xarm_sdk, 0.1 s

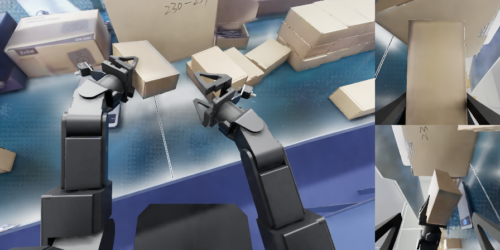R 520 -4 179, 77 64 -3, -3 -1 -100, 99. L 604 181 177, 91 -35 -23, 14 -27 95, 60. Base. Camera 217 24 517, 50 0 -87, 0 -100 0
right.set_servo_cartesian([520.4, -3.5, 178.8, -91.5, 0.8, -50.0])
right.set_gripper_position(838)
left.set_servo_cartesian([603.9, 181.4, 176.8, 103.5, -11.1, 66.0])
left.set_gripper_position(507)
base.move(0.0, 0.0, 0.0)

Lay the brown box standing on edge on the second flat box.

right.set_servo_cartesian([522.7, 14.0, 190.0, -91.0, 0.3, -49.1])
right.set_gripper_position(847)
left.set_servo_cartesian([601.5, 155.0, 186.8, 95.9, -4.5, 70.0])
left.set_gripper_position(165)
base.move(-0.1, 0.0, 0.0)
